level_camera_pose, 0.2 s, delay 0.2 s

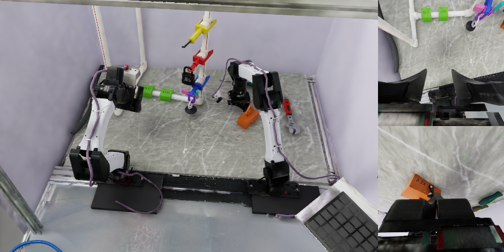R 253 1122 1135, 0 100 -1, -8 1 100, 0. L -237 934 966, 22 69 69, 95 1 -31, 69. Camera 1165, -1 74 68, 100 1 0
R563781534500600499492501600000 L441733492522569569595501469069

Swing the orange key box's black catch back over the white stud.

R562776531501600499493501600000 L441733492522569569595501468069
